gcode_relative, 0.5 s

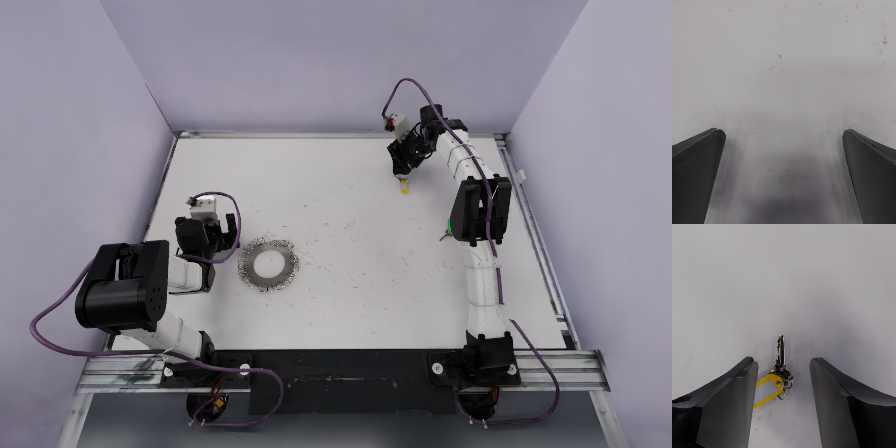R 582 -190 55, 39 49 -78, 79 -62 1, 38. L 364 345 36, 90 12 -43, 11 -99 -5, 85. Camera -112 9 851, 52 0 -86, -1 -100 0

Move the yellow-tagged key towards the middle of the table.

T1 G91 G1 X-1.6 Y-1.7 Z-12.7 A0.1 B0.1 C0.0 S37.5
